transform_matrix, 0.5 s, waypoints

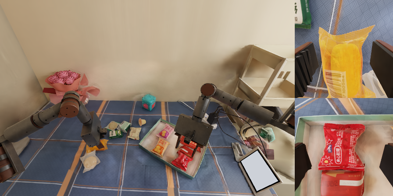R 531 -172 84, -40 27 -87, 56 83 0, 69. L 595 236 48, 4 -21 -98, -97 -22 0, 53. Base. Camera 144 0 639, 82 0 -58, 1 -100 1
right matrix: -0.723 0.561 -0.402 0.531 0.492 0.827 0.271 -0.172 0.485 -0.002 -0.875 0.084; gripper: 0.069
left matrix: 0.219 -0.975 0.043 0.595 -0.952 -0.223 -0.208 0.236 0.212 0.004 -0.977 0.048; gripper: 0.053
base: 0.000 0.000 0.000

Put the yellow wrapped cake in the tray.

right matrix: -0.723 0.562 -0.402 0.531 0.492 0.827 0.271 -0.172 0.485 -0.002 -0.874 0.084
left matrix: 0.217 -0.975 0.038 0.593 -0.954 -0.220 -0.204 0.237 0.207 0.008 -0.978 0.058; gripper: 0.050
